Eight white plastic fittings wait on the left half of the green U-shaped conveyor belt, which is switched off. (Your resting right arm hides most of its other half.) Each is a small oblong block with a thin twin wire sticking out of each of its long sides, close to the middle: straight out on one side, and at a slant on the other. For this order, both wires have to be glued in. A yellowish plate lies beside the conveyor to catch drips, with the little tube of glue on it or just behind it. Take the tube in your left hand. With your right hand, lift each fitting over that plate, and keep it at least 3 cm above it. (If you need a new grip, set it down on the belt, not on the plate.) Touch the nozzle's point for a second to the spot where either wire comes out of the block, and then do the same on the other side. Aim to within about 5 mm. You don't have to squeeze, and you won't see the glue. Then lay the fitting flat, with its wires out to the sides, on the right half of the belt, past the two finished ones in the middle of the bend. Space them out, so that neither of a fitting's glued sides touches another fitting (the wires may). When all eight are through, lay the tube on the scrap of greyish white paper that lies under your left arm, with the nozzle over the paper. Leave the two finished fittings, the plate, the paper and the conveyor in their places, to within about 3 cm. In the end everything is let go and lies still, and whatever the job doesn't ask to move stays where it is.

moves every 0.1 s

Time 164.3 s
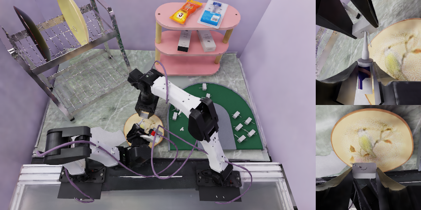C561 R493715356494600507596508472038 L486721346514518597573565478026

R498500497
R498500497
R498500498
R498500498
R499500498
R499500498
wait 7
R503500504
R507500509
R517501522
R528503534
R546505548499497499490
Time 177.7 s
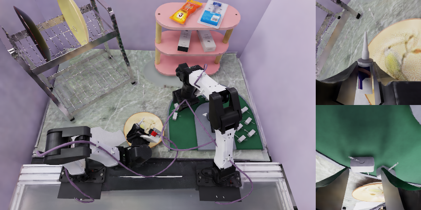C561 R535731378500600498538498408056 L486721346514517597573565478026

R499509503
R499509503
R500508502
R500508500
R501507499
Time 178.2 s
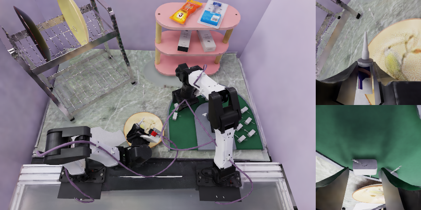C561 R535733379499600499540499408056 L486721346514517597573565478026

R501504499
hold
hold
hold
R500500500500501500460
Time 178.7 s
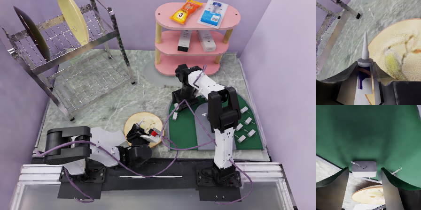C561 R535734378500600498540498408050 L486721346514517597573565478026

R500500500499501500460
R500500500499501500460
R501500500500501500463
R500499500500501500463
R500499500500501500463
R500495500
R500491500
R501482499
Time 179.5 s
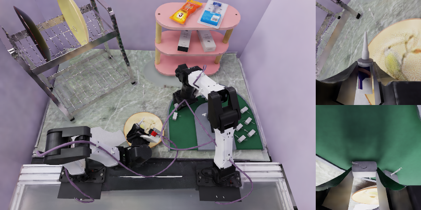C561 R535734378500600498540498408038 L486721346514517597573565478026

R501474498499500500490
R498467498500492500490
R495463499501485501490
R490465495501473501490
R487468490500463501490
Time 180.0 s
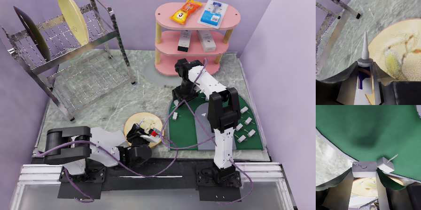C561 R533724379500600498551499414038 L486721346514517597573565478026

R482475487499453501490
R481481485499446500490
R480485484499440500490
R480486484499435501490
R480487485500430501490
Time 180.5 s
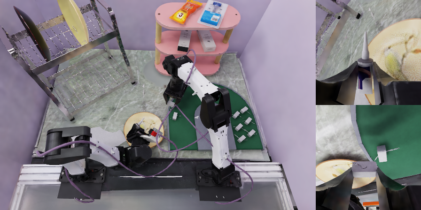C561 R525719374500600498593499463038 L486721346514517597573565478026

R480488486501427502490
R481490486501424502490
R480490488502422502490
R480490490503422502490
R480490492503422502490
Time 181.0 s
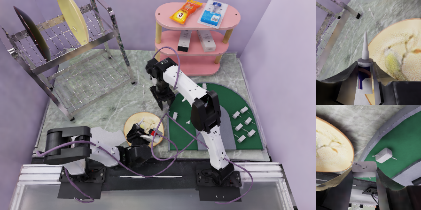C561 R518718368501600498587500550038 L486721346514517597573565478026

R480490492503425502490
R479490494503426502490
R479491494504431502490
R478491493504434502490
R478491492504440502490
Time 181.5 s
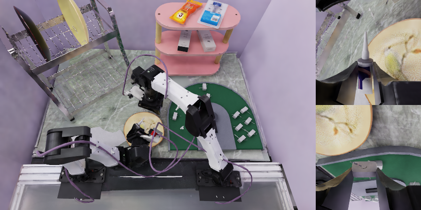C561 R510718364502600499521501598038 L486721346514517597573565478026

R478490491505446503490
R478488491505454504490
R477485491506461505490
R477480491507474507490
R478479490507484508490
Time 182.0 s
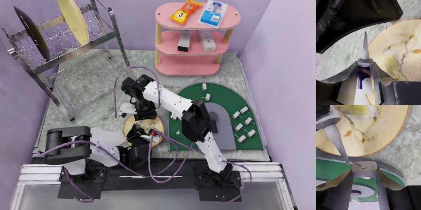C561 R503720359503600499473502596038 L486721346514517597573565478026

R482479493507492508490
R485480496506496507490
R490481500505498506490
R494481502505499506490
R495481503504500506490
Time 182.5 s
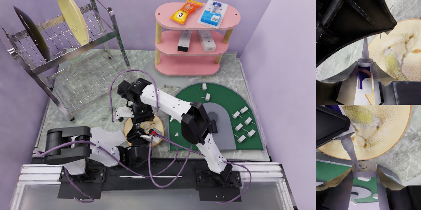C561 R500720357502600500469500595038 L486721346514517597573565478026

R495481503504500506490
R495481502504500506490
R495482503504500506490
R495482503504499506490
R496485502503499505490
R497492501502500503490
R498499501
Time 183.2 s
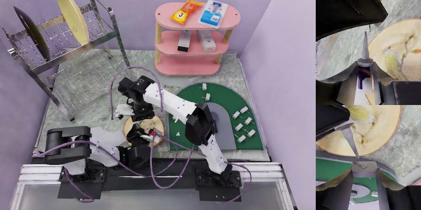C561 R499714357497600504469495595038 L486721346514517597573565478026

R499503500
R499504500
R499504500
R499504500
R500504500
R500503500
R500503500
R500503500
R500503500
R500503500
R500503500
R500503500
R500503500
R500502500
hold
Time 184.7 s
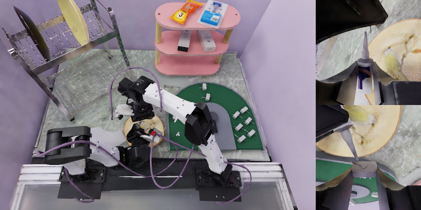C561 R499715358497600504469495595038 L486721346514517597573565478026

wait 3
R496500498501499501490
R493500496501498501490
R490500494501497501490
R489500493501497501490
R490500495501497501490
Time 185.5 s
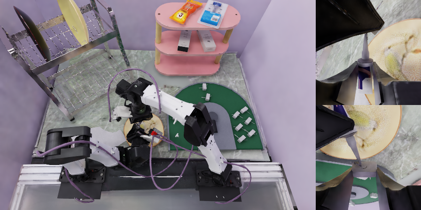C561 R496715356496600505466494594038 L486721346514517597573565478026

R493501496
R496501499
R497501499
R497501499
R497501499
R497501499
R497501499
R497501499
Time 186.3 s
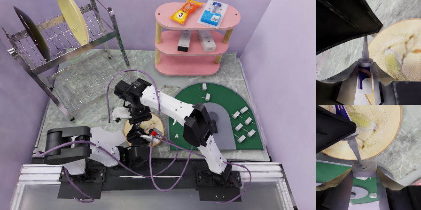C561 R496715355496600505465494594038 L486721346514517597573565478026

R497501499
R497501499
R497501499
R497501499
R497501499
R498501500
R498501499
R498501499
R498501499
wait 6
R503501506500503501490
R508501512500506502490
R514500517499520503490
R521500522499533503490
R525499521497554505490
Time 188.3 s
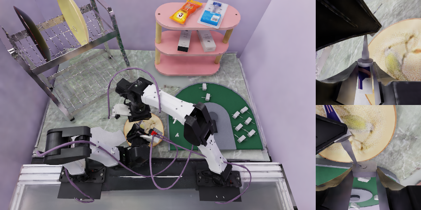C561 R496715357493600506479493597038 L486721346515518597572565477026

R531498520496571504490
R530498516494582503490
R527498511493587503490 L498499501
R519497509493589504490 L498499501
R512495509493589505490 L498499501
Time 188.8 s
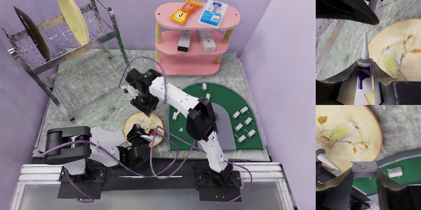C561 R500716361490599507563501578038 L486721346515518597572565476026

R507494510493589505490 L498499500
R504493512493589505490 L498499500
R502493512493581504490 L498499500
R501493511493574503490 L498499500
R501494506494558500490 L498500500
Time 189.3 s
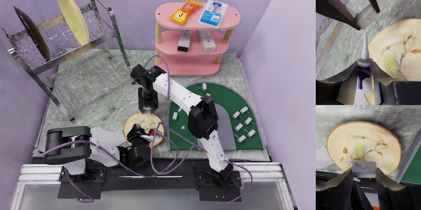C561 R495716361489599507599512498038 L486721346515518597573565477026

R502494501495544498490 L498500500
R504495497497528496490
R506496493498516495490
R509496494499509494490
R512496496499506494490
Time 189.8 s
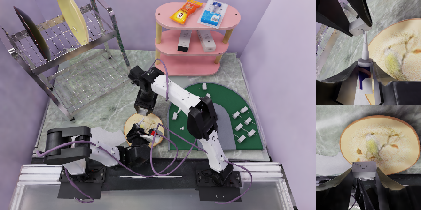C561 R490716359488599507595514473038 L486721346514517597573565478026

R516496500499506494490
R519496503500506493490
R519496504500505493490
R520496504500505493490
R518496504500504494490
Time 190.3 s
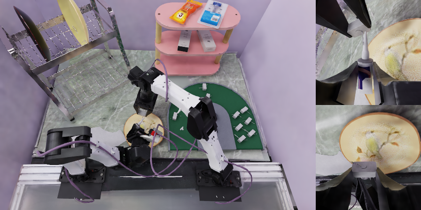C561 R491715358489599506595512471038 L486721346514517597573565478026

R515497503501503495490
R511498503501502496490
R508498504
R504497503
R500497501
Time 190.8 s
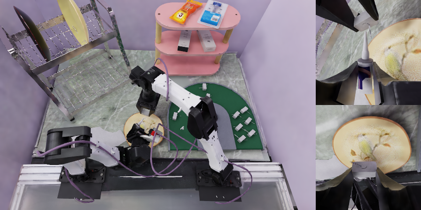C561 R494715359495600506595507469038 L486721346514517597573565478026

R498497500
R498497500
R498497500
R498497500
R498498500
R498498499
R498498499
R499499499
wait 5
R498499494499499500490
R497500490499498499490
R496500487498497499490
R495500484498496498490
R494500484498496498490
R495500485498496498490
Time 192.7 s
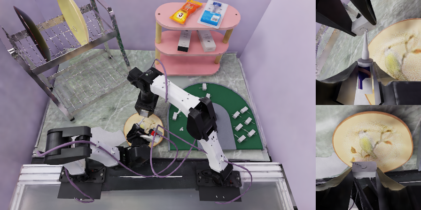C561 R493715357495600506596507472038 L486721346514517597573565478026

R497500490499497499490
R499500494
R500500496
R500500496
R500500496
R500500496
R500500496
R500500496
R500500496
R501500496
R501501497
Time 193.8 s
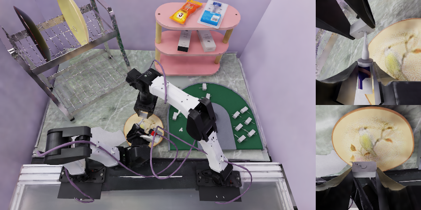C561 R492715355495600506596507473038 L486721346514517597573565478026

R501501497
R500502497
R500502498
R500502498
R501502498
R501502498
R501502498
R501501498
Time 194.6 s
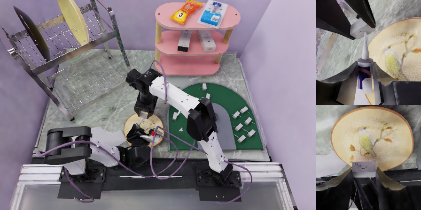C561 R492715355495600506596506473038 L486721346514518597572565478026

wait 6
R504500504
R507500509
R517500521
R527500534
R544501548499499499490
R558501562501498499490
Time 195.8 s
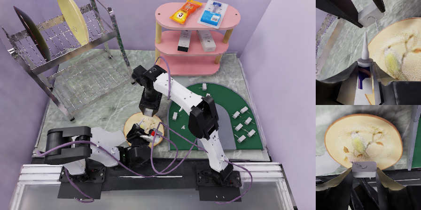C561 R500714360496600503597505476038 L486721346514518597572565478026

R570503568503492499490
R577507566503486499490
R582509558502479498490
R586510553502475497490
R590511546502471497490
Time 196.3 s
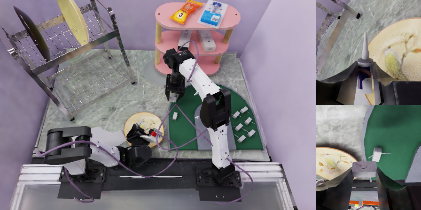C561 R531713379496600502599504491038 L486721346514518597572565478026

R593512542502468496490
R596512534501467496490
R599513527500466496490
R600514519500466496490
R602515512499466496490
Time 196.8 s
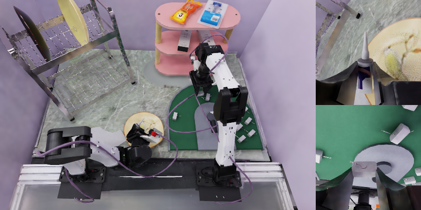C561 R566715386497600500597503526038 L486721346514518597572565478026

R599515502499468496490
R595509499502469497490
R586506496504473497490
R579501498506476497490
R564510503508482497490
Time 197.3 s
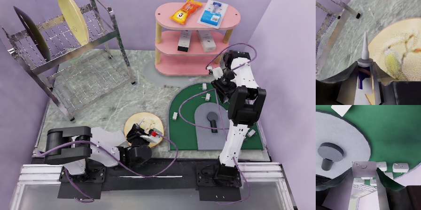C561 R597719380497600493584506553038 L486721346514518597572565478026

R552521505507487497490
R536530508506492497490
R525531512506496496490
R519524515507498496490
R517520515507500496490
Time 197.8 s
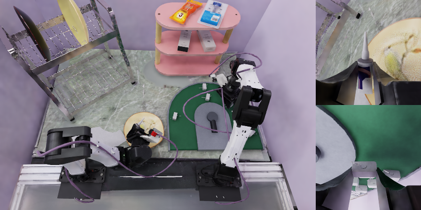C561 R604728378497600494578507562038 L486721346514518597572565478026

R517512514506501496490
R516508513505502496490
R516505512505503496490
R515504510504503497490
R515504509503503497490
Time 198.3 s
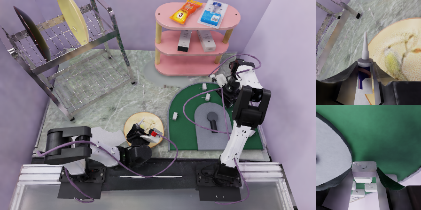C561 R604730380497600496577505563038 L486721346514518597572565478026

R515504508503503497490
R514504507502503497490
R511504506502502498490
R507504504
R502503503
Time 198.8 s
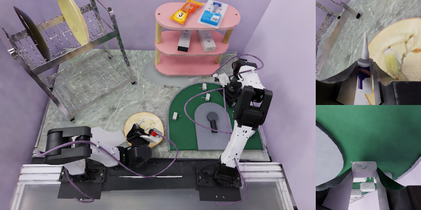C561 R608730381500600499579501561038 L486721346514518597572565478026

R500503502
R499502501
hold
R499498502
R499498502
